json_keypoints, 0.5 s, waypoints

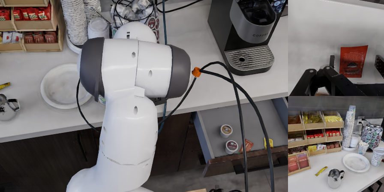R 505 -88 21, 29 7 -96, -20 98 1, 70. Camera -212 -27 1107, 55 -8 -83, -14 -99 0
{"arm": {"points": [470.4, -96.6, 136.0, 514.2, -132.4, 21.0, 495.9, -44.2, 21.8]}}

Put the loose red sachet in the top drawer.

{"arm": {"points": [480.4, -96.7, 106.2, 525.4, -133.5, -8.0, 507.3, -45.6, -8.2]}}
